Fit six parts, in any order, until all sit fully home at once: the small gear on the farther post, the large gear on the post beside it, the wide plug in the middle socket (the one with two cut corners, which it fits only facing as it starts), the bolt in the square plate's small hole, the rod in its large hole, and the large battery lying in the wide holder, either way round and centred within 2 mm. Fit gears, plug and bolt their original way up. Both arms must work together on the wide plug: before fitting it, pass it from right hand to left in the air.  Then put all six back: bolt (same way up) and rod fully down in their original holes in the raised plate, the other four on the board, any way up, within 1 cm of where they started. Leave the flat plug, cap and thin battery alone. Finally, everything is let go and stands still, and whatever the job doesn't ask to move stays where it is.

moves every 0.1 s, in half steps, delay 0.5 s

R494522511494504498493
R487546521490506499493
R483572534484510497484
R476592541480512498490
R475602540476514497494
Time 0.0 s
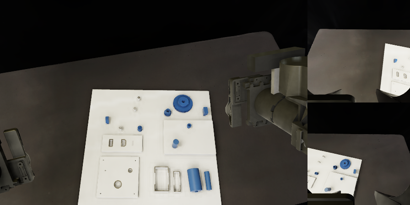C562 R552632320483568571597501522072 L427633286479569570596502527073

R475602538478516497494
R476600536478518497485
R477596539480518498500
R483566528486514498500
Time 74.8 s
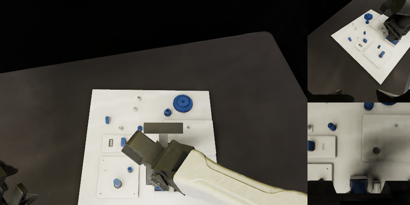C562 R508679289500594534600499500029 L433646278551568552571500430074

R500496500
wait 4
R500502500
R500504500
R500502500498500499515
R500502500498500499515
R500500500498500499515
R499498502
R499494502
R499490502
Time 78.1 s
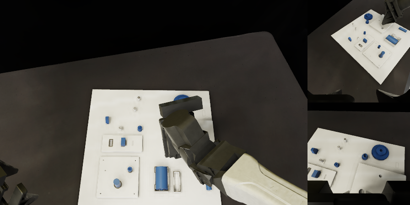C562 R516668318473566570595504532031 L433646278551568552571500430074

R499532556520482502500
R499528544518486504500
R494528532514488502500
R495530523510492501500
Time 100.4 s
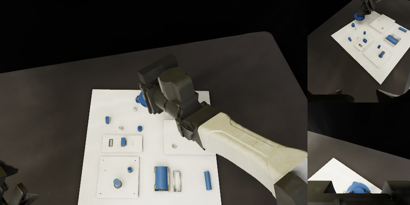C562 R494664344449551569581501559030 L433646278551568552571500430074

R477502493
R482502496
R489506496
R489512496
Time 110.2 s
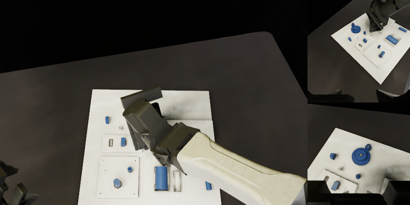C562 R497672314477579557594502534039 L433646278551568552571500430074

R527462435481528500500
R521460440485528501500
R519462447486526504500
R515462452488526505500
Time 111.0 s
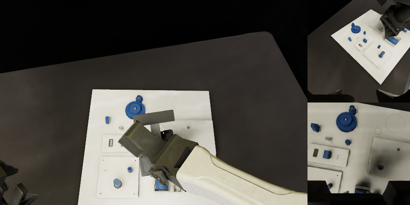C562 R506673294497591541599498512039 L433646278551568552571500430074

R497480491497512510500
R499484491495510509500
R499490489493510508500
R501496490493510508500
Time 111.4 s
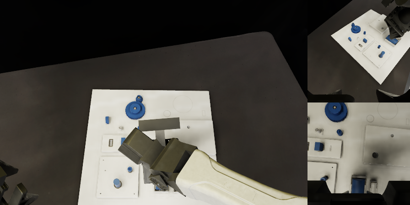C562 R508673290502593537600496506039 L433646278551568552571500430074

R501494490493510508500
R499492491493508508500
R494488494495506509500
R494486494495506509500
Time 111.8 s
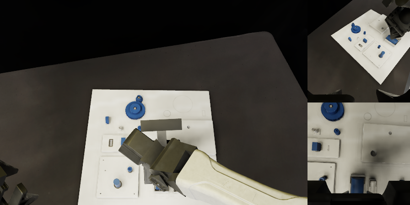C562 R508673289502593537600496504039 L433646278551568552571500430074

R494486494495506509500
R494486494495506509500
R495486494498504508500
R497486497498504506500
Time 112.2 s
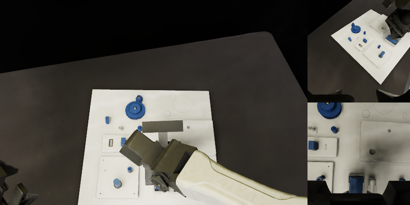C562 R509674289503593536600496503039 L433646278551568552571500430074

R500486500
R499486502
R499488504
R499492504
R497494503
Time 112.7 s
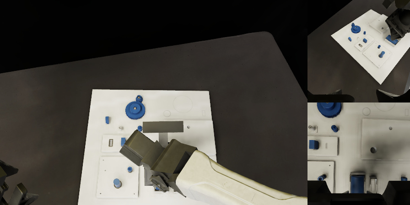C562 R508675288502594534600498501039 L433646278551568552571500430074

R497496503
R497498503
R497498503
R497498503
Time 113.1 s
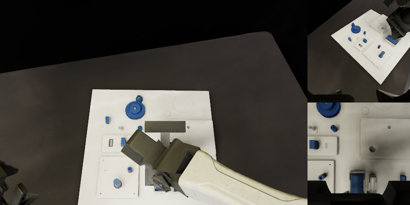C562 R508673287501594534600499500039 L433646278551568552571500430074

R497498503
R497498503
R497498503
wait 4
R499510504
R498518506
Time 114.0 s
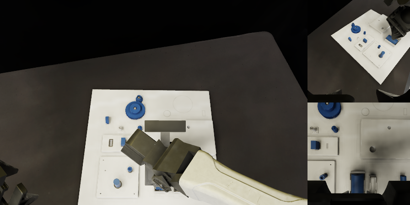C562 R508673287501594534600499500039 L433646278551568552571500430074

R498522508
R498528508
R496532507
R498538508497498501500
R499542504
R502546501
R504550495495498494500
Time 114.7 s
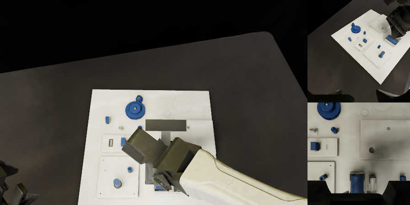C562 R508673288501594535600500499039 L433646278551568552571500430074

R506548494495498494500
R506544494495498494500
R506540494495498494500
R506538494497498495500
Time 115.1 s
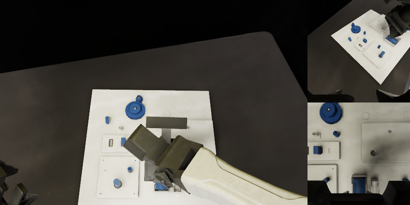C562 R507673290498593536600503498039 L433646278551568552571500430074

R506538494495498494500
R506538494495498494500
R506530494495498494500
R503518497
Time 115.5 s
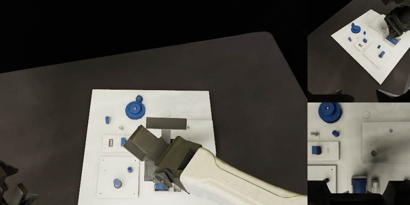C562 R507674290498593536600503498039 L433646278551568552571500430074

R498506499
hold
hold
hold
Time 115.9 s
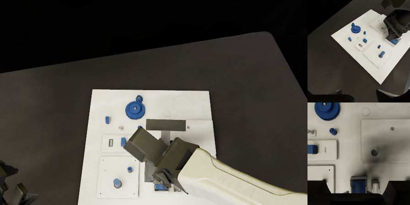C562 R508678289500594534600500498039 L433646278551568552571500430074

hold
R501500498501500498461
R501500498500500500461
R503498499500500500472
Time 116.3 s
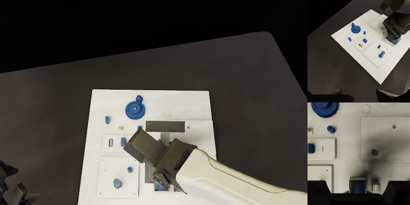C562 R508679290500594534600501499039 L433646278551568552571500430074

R502498501500500500472
R503498499500500500473
R500492500
R500486500
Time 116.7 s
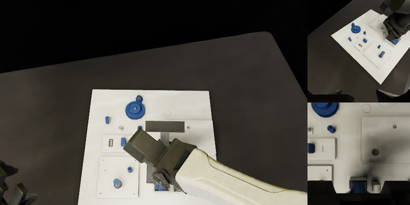C562 R508679290500594534600500499029 L433646278551568552571500430074

R499476502
R497468501
R497454503
R495442503
R499424502
R504412501
R536420499502496501490
R568432492504494499490
R582448486503494499490
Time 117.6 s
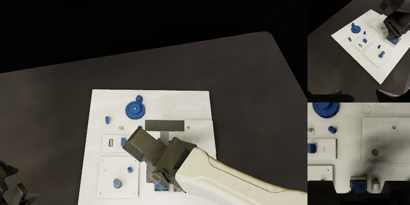C562 R507677290500594533600500499029 L433646278551568552571500430074

R596472482499492496490
R597492479498490493490
R592500481497488495490
R571512487499488497490
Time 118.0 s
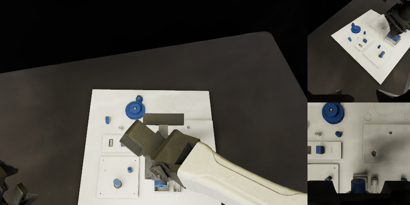C562 R510667291498594535600502500029 L433646278551568552571500430074

R547520496502490501490
R527522502505490504490
R508522509506492506490
R495514515510496509490
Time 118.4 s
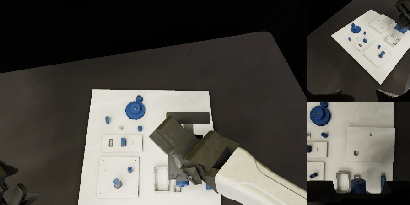C562 R526667288501594533600498503029 L433646278551568552571500430074

R488508519510498509490
R488508517510498509490
R491508516508500509490
R494510511505500506490
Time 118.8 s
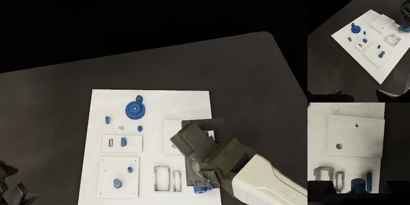C562 R532673286503595530600495506029 L433646278551568552571500430074

R494510511505500506490
R495512509
R496512507
R498508508
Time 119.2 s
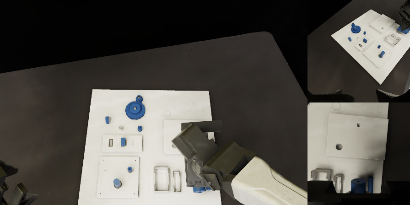C562 R532676287500595533600498507029 L433646278551568552571500430074

R496502507
R496500507
R498500506
R499500504
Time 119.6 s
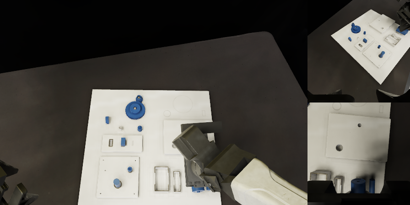C562 R531678288499594533600499508029 L433646278551568552571500430074

hold
hold
hold
hold
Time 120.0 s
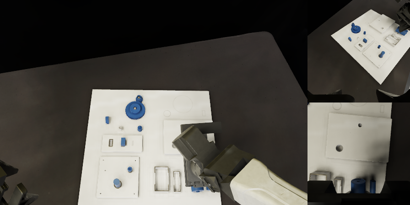C562 R531678288498594534600499508029 L433646278551568552571500430074

R500502500
R500504500
R500502500500500500516
R500500500500500500516
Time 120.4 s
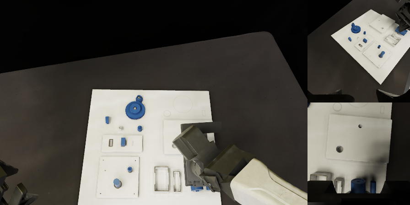C562 R531678289498594534600500507029 L433646278551568552571500430074

R500498500500500500515
R500496500
R500492500
R500488500
R500472500
R500458500
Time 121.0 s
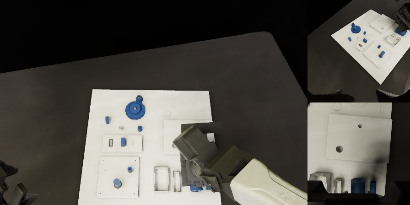C562 R531678289497594534600500507043 L433646278551568552571500430074

R499438485
R499422470502498501500
R482428492511492504500
R462440519519484506500
R461460532519484506500
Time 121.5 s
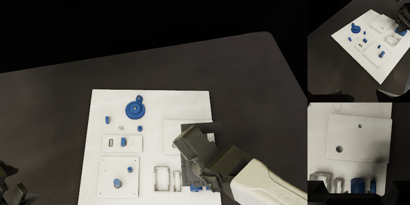C562 R531677289498594534600500507042 L433646278551568552571500430074

R456470553523482505500
R445478573527478507500
R440478577529478509500
R432474588534478513500
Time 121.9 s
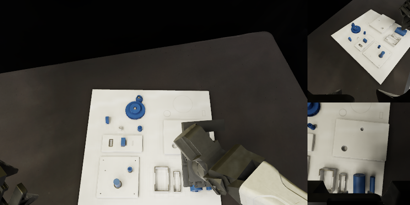C562 R528670288493592538599502512042 L433646278551568552571500430074

R431470591536476513500
R432470589534478513500
R429470591535476515500
R426468594535474515500
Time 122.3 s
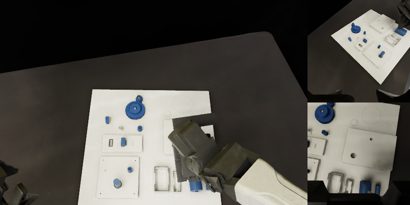C562 R523670295488589543598503522042 L433646278551568552571500430074

R432468588532476517500
R428466593532476517500
R426464594534476517500
R428464588532476517500
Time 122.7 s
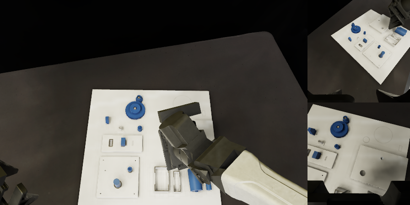C562 R516671304480583551595503532042 L433646278551568552571500430074

R428464588534476517500
R427462590534474517500
R429462584532476517500
R432470581531478516500
